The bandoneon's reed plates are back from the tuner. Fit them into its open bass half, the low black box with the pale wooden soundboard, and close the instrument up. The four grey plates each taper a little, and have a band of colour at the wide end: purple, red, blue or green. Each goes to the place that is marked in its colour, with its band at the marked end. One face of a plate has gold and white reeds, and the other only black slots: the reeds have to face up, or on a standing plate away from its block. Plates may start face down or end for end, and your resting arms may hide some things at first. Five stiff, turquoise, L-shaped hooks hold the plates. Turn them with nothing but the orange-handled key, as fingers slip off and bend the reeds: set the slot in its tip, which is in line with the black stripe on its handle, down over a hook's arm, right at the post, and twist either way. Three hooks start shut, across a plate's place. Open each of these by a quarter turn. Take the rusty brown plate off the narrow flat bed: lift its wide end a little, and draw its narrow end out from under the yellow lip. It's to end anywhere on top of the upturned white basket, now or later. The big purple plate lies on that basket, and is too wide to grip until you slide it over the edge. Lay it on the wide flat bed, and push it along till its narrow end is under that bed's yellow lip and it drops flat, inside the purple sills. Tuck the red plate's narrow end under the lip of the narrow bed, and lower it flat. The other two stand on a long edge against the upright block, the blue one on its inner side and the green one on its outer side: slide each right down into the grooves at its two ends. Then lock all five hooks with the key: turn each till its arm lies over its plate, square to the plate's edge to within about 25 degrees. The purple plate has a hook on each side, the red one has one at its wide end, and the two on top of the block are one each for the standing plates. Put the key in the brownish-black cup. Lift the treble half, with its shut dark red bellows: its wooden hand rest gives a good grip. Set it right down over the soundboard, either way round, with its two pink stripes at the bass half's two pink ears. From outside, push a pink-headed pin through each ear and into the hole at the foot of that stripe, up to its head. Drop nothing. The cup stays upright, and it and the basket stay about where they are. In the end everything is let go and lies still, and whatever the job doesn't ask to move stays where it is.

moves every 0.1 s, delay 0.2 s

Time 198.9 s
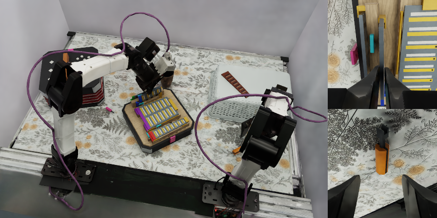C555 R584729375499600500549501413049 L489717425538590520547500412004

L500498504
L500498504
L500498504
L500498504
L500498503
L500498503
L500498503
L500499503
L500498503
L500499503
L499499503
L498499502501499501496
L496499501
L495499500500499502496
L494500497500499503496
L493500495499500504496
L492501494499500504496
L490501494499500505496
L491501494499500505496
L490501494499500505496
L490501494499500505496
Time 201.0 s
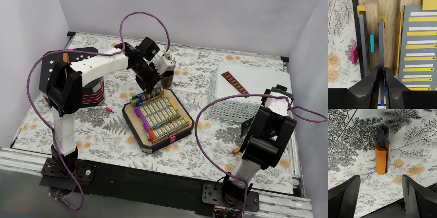C555 R584729375499600500549501413049 L489717425538590520547499412004

L491502494499500505496
L491502494499500505496
L491502494499500505496
L491502494499500505496
L491502494499500504496
L492502495499500504496
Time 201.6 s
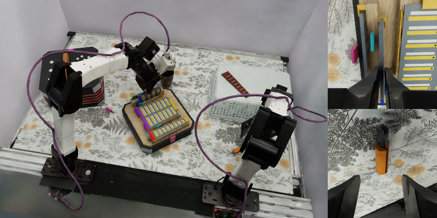C555 R584729375499600500549501413049 L488716425537591520547500412004

L493502496499500503496
L494502496
L496501497
L497501498
L498500498
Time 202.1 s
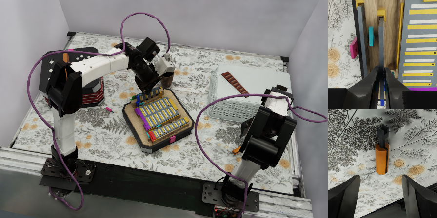C555 R584729375499600500549501413049 L487717424535592519547501412004

L498501498
L498501498
L498500498
L498501499
L498501498
L498501499
L498501499
L498501499
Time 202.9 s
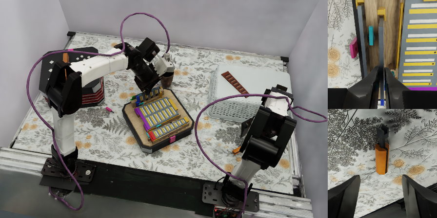C555 R584729375499600500549501413049 L487717424535592520547501412004

L498501499
L499502499
L499503499
L499505499
L500506499499499502496
L500508499
L500510500498499503496
L501513500498499503496
L501515500497499503496
L502517500497499504496
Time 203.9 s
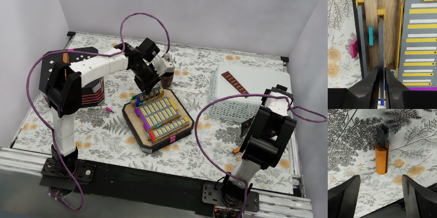C555 R584729375499600500549501413049 L487717424535592520547502412004

L503520499497499504496
L503521499497499504496
L504522499496499504496
L503522499496499504496
L503522499495499504496
L503522499495499504496
L503522499495499503496
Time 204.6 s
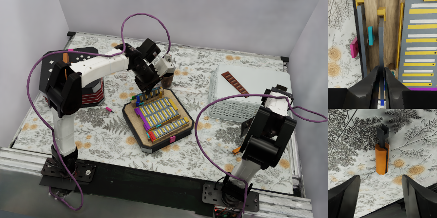C555 R584729375499600500549501413049 L487717424534592521547503412004

L503521499495499503496
L503520499496500503496
L503513498496501502496
L503506498
L503505498
